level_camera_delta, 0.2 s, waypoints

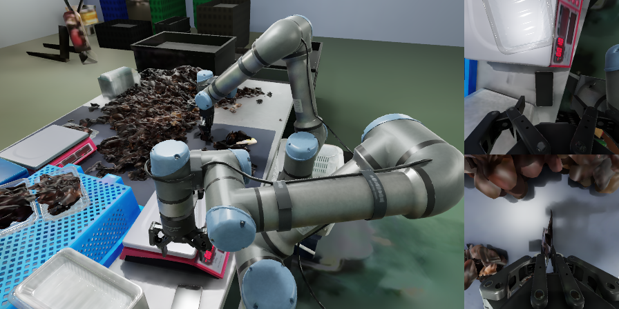R -122 755 1299, 0 100 0, 30 0 95, 12. L -119 621 455, 0 100 0, 99 0 -10, 87. Camera 800, 0 56 83, 100 0 0

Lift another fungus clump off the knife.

R501510500500500500513 L500500500500500500501
